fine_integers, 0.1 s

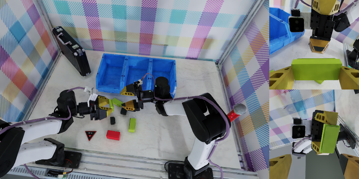R 249 31 195, -25 97 -1, -26 -8 -96, 72. L 224 96 164, 31 -94 -13, -86 -34 39, 63. Camera -128 -44 833, 57 4 -82, 10 -99 2
24939,3122,19512,-15983,199,4120,7150,22428,9599,16430,16706,-7532,10775,6274

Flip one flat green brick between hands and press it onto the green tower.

24937,3121,19463,-15995,213,4133,7218,23090,8972,19288,14996,-8342,11936,5576
